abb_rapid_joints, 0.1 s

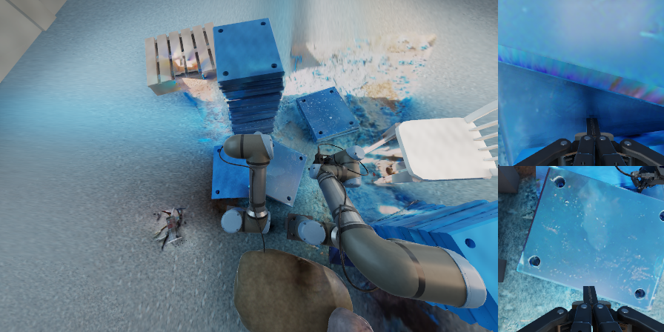R joints -90 -88 -132 -52 111 -93, 377 -251 386, -2 37 -93, 100 4 0, 1. L joints -85 -144 -105 -19 91 95, 599 132 81, 1 0 -100, -100 1 -1, 0. Camera 75 74 1317, 29 9 -95, 12 -99 -6
T_ROB_R: MoveAbsJ [-90.3,-87.9,-131.9,-52.3,110.5,-93.4], vmax, fine, tool0;
T_ROB_R: g_MoveTo 0.6;
T_ROB_L: MoveAbsJ [-85.1,-144.4,-104.8,-19.2,91.3,95.2], vmax, fine, tool0;
T_ROB_L: g_MoveTo 0.0;

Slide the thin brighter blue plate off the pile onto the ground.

T_ROB_R: g_MoveTo 0.0;
T_ROB_L: MoveAbsJ [-84.6,-144.1,-105.8,-18.7,91.6,95.5], vmax, fine, tool0;
T_ROB_L: g_MoveTo 0.3;
